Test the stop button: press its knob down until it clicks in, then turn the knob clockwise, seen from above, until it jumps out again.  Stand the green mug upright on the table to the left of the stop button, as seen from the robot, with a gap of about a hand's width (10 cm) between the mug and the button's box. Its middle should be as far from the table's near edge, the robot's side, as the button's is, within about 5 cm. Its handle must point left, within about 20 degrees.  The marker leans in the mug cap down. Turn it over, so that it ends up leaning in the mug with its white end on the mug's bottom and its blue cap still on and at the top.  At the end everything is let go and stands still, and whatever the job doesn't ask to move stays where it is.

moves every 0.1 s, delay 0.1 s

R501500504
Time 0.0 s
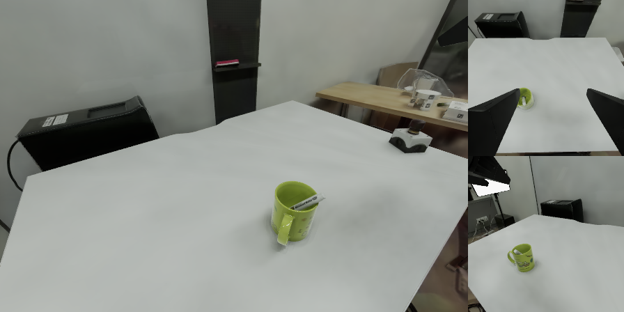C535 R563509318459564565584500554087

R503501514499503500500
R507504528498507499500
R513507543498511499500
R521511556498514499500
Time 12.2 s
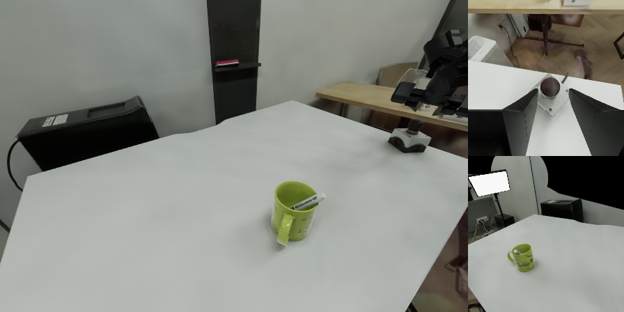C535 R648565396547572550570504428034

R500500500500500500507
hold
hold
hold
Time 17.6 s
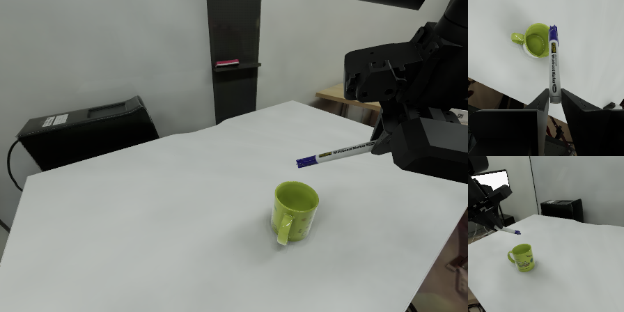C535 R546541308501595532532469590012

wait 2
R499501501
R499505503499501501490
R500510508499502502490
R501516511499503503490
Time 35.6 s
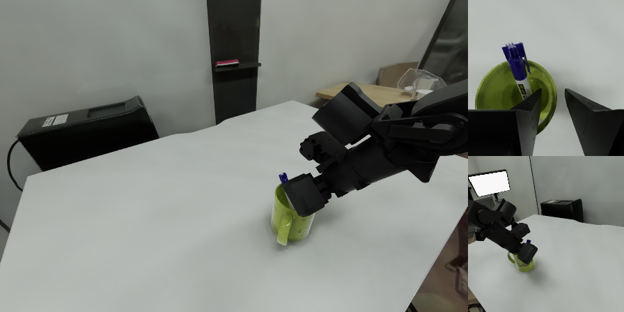C535 R535580325477585546588499547029

R500500500500500500471
R499500500500500500484
R500501500500500500495
R500501500500500500495
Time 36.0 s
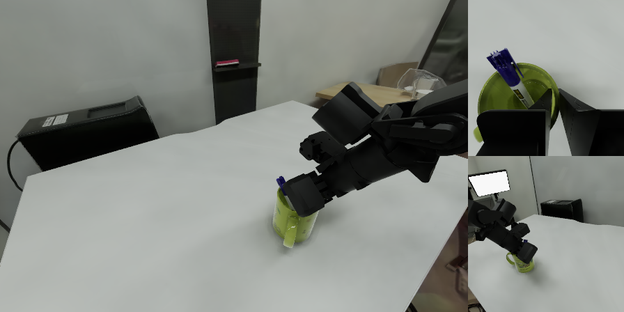C535 R535580325476585546588499547005

R500501499500500500495
R501495499
R503490498
R502488497
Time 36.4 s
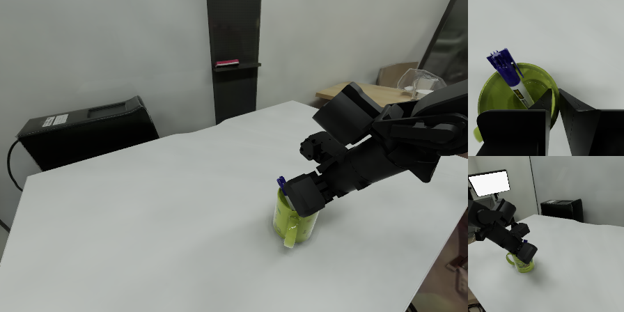C535 R535580325477586546588499547005

R501485499
R501484498
R501485498
R500491500
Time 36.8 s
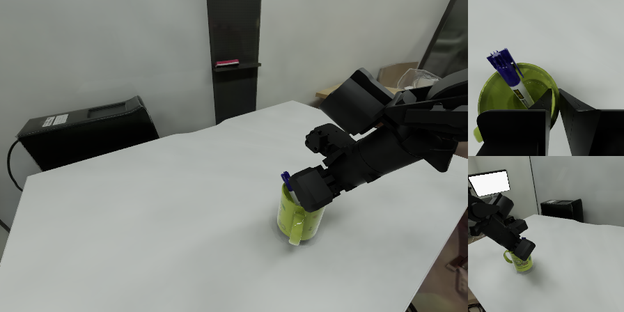C535 R537575324477586546588498547005

R499496501
R499498501
R499498501
R499498501
R499498501
R500498501
hold
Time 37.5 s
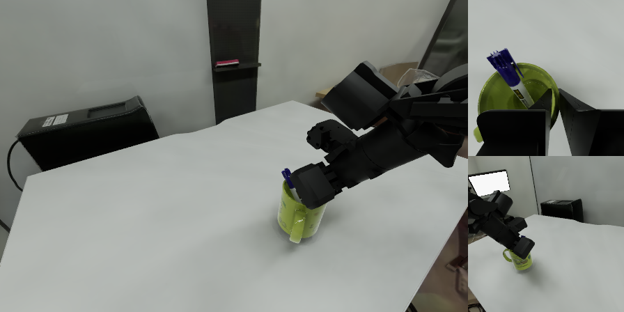C535 R537573324477586546588499547005

hold
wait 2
R502500503
R510500515500502500495
R522501530500505500495
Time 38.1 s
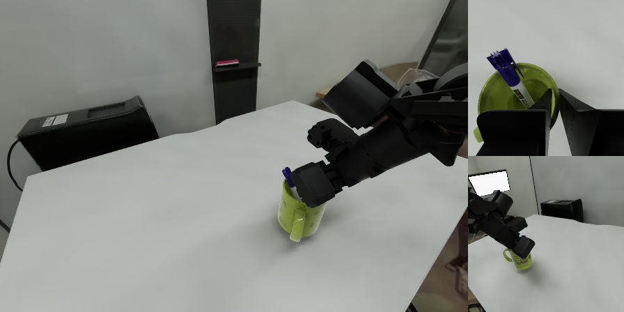C535 R537573325477586546588499547005

R535501544500508500495
R547502553499510499495
R558501559499511500495
R570502560500512500495
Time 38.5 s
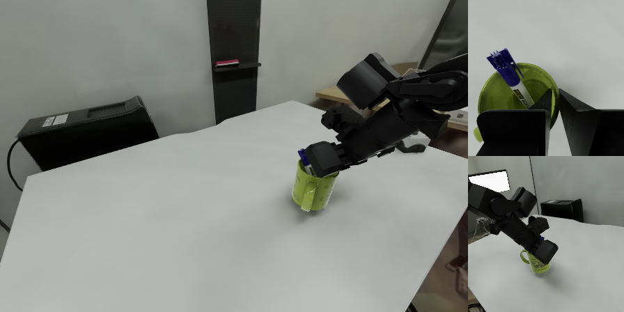C535 R553574343483586548593499536005

R580503557500512500495
R587503551500512500495
R591502544500512500495
R589503534500512500495
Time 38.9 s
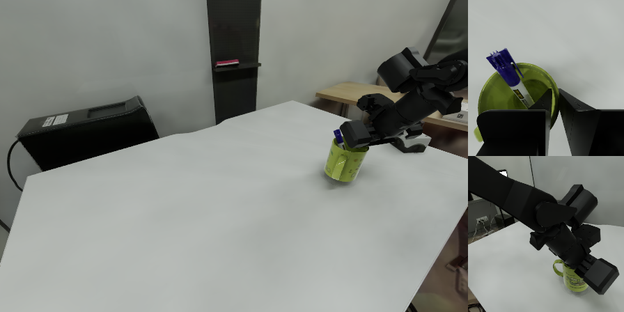C535 R585575365491586550598499519005

R582503525501510500495
R571503516501508500495
R554502510501506500495
R531501505500503500495
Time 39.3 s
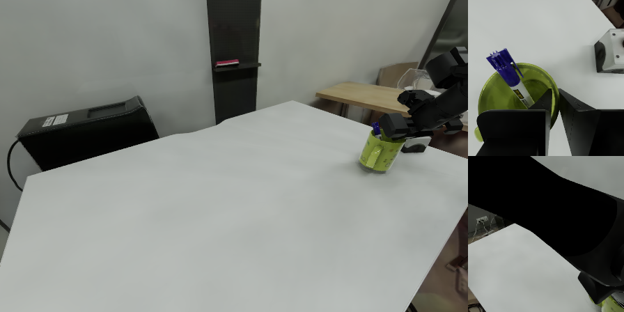C535 R617576374498585552600499505005

R511500502
hold
hold
hold
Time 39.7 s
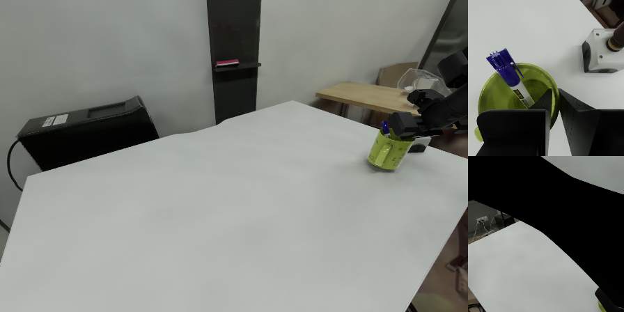C535 R622576375499586552600499504005

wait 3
R500504500
R500508500
R500511500
R500510500
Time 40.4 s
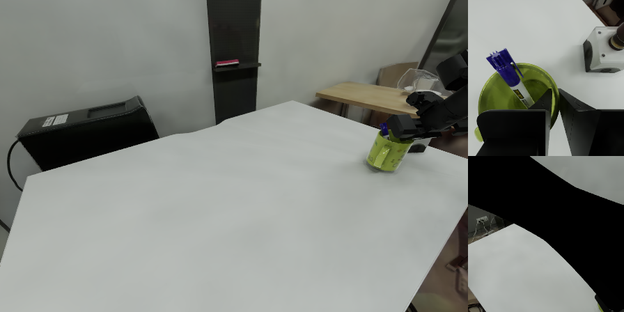C535 R622578375498586552600500504005

R500507500
R500505499
R500505499
R500506499
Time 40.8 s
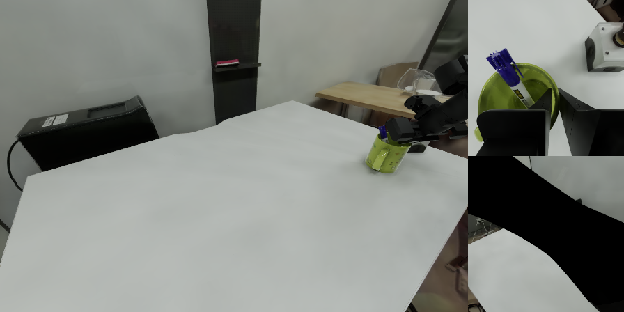C535 R622580375498585552600500504005

R500504499500500500525
R500503499499500500525
R500503499499500500521
R500502498
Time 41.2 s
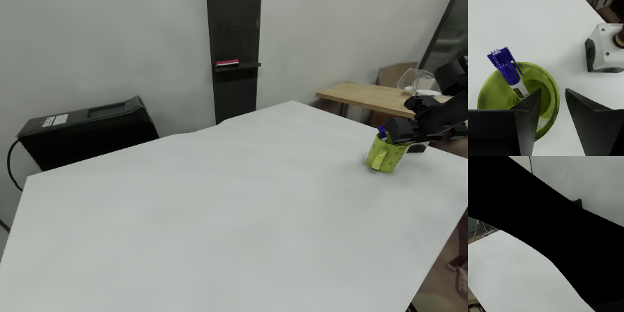C535 R622581376498585553600500504031

R500497497
R500491495
R500486495
R501486495
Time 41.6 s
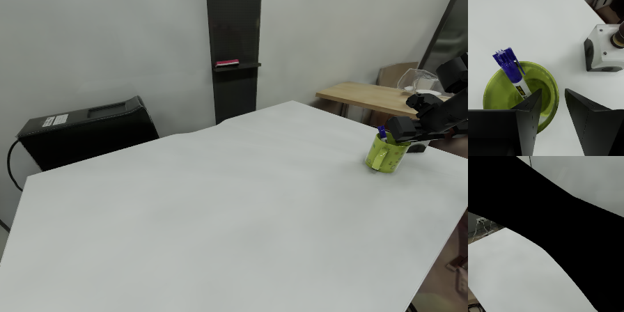C535 R622578375498585552600500504029

R500487496
R500487495
R500486495
R500486494
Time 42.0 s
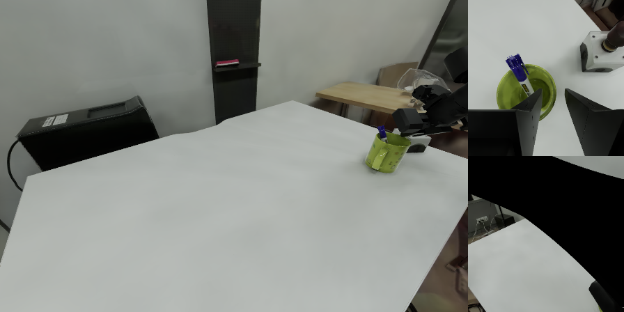C535 R622572373498585553600500504029

R500487494
R500487495
R501487495
R501487494
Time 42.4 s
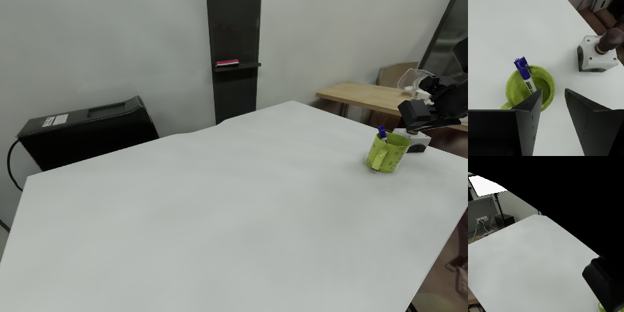C535 R622567371498585552600500504029

R500490495
R500495498
hold
hold
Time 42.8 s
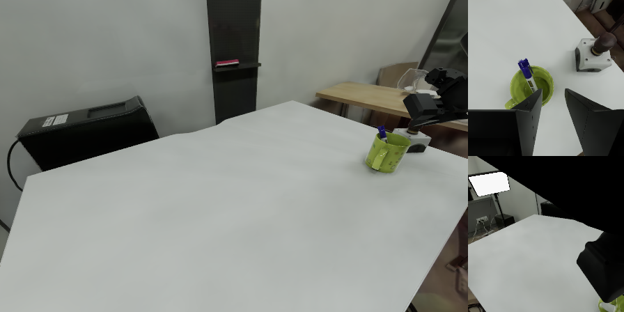C535 R622563370498585553600500504029

hold
hold
hold
hold
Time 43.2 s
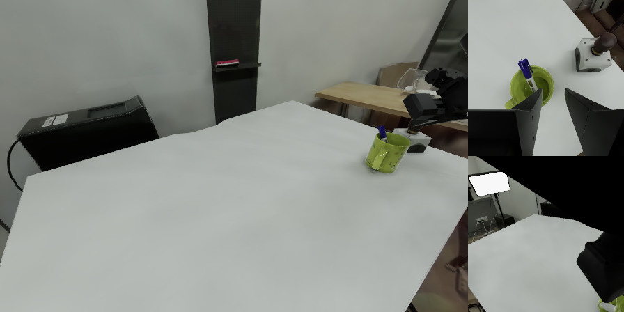C535 R622563370498585553600500504029

hold
hold
hold
hold
